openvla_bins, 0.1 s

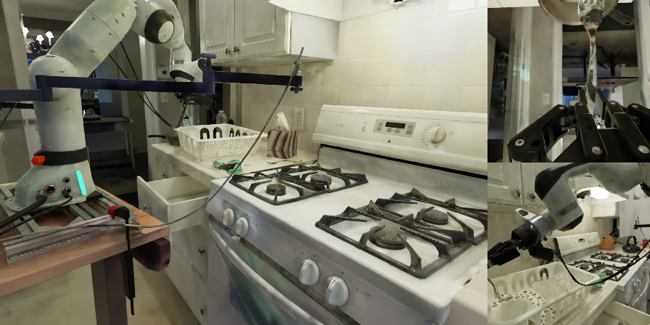R -330 -338 1571, -46 26 85, -86 12 -50, 14. Camera 323, 1 -97 -25

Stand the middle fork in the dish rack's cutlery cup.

129 137 129 128 128 128 1
